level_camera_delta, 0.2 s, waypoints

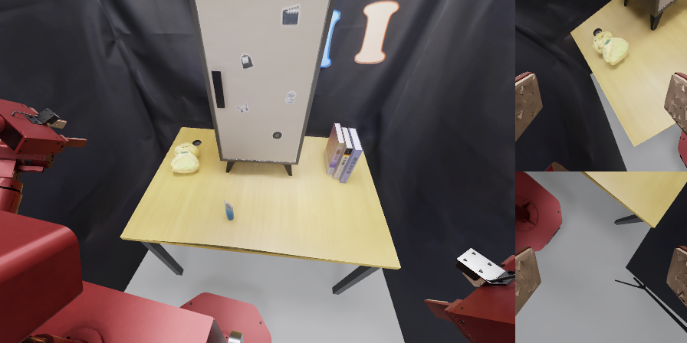R 295 346 60, 3 97 23, 88 -13 46, 74. L -506 365 442, 16 72 67, 77 34 -54, 74. Base. Head 0 36. Camera 903, 0 76 65, 100 -1 0

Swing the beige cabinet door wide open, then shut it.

R500500500500500500500 L500500500500500500500 B516512492
